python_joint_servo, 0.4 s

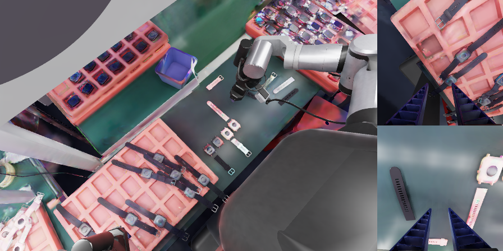R joints -33 -76 46 -92 -77 64 105, 329 -399 39, -4 1 -100, -13 99 2, 32. L joints -16 66 -12 -144 73 105 -32, 207 249 167, 0 0 -100, 87 -49 -1, 44. Camera 176 39 862, 24 -23 -94, -70 -71 0
right.servo_j([-0.574, -1.324, 0.805, -1.597, -1.335, 1.112, 1.830])
right.gripper.move(0.032)
left.servo_j([-0.281, 1.149, -0.213, -2.505, 1.269, 1.836, -0.560])
left.gripper.move(0.044)

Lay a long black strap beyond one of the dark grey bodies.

right.servo_j([-0.522, -1.406, 0.782, -1.438, -1.489, 1.026, 1.515])
right.gripper.move(0.033)
